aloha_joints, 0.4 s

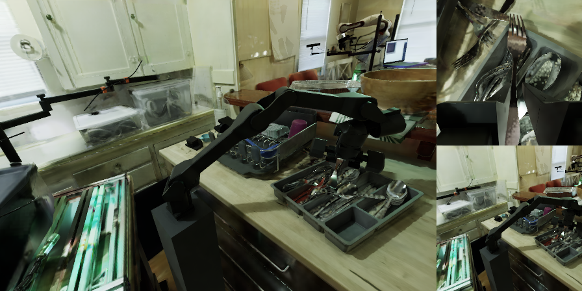R joints -37 144 130 -69 -25 -55, 453 -253 59, 34 26 -90, 35 -93 -14, 17. Camera -168 -459 442, 53 73 -43, 77 -63 -11
[-0.647, 2.519, 2.276, -1.201, -0.431, -0.956, 0.19]

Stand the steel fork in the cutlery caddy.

[-0.640, 2.521, 2.255, -1.170, -0.428, -0.949, 0.19]
